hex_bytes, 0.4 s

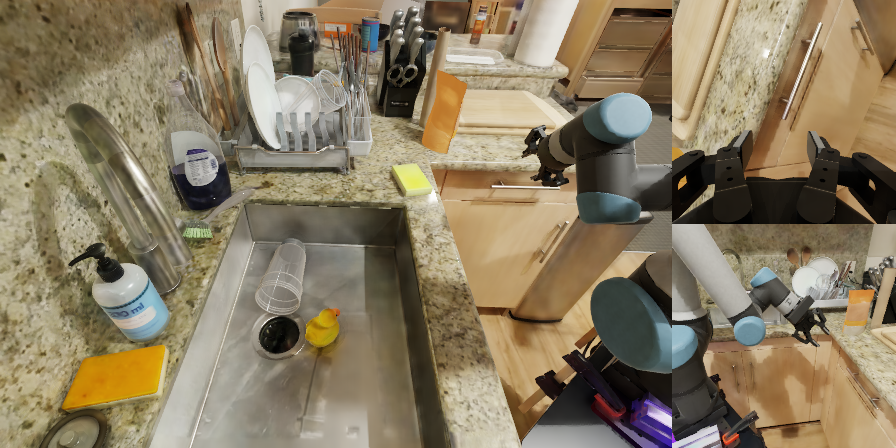R 472 411 663, 15 71 68, 32 62 -72, 48. Camera 638, 1 67 74, 100 -1 0

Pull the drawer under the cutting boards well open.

8208C9BB7954A57B9988D
